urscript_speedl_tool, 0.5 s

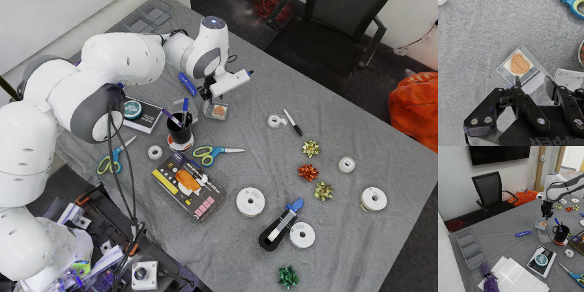R -16 940 681, 1 100 -4, -86 -2 -51, 43. Camera 1052, 0 89 45, 100 0 0

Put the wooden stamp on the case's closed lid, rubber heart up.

speedl(in_tool([-0.001, 0.000, -0.001, -0.01, 0.00, 0.00]), a=5)
rq_move(129)
